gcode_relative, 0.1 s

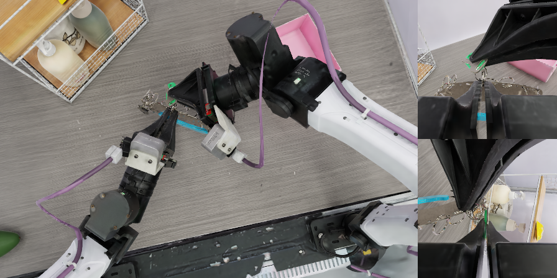R 330 28 223, -4 91 -41, 29 41 87, 4. L 301 46 205, 82 -56 8, -56 -83 -1, 3. Camera 141 5 764, 18 -4 -98, -22 -98 0

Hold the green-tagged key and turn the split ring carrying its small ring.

T1 G91 G1 X0.0 Y0.2 Z0.4 A0.0 B0.0 C0.0 S0.0
T2 G91 G1 X0.3 Y-0.5 Z1.0 A2.3 B2.6 C-1.7 S0.0
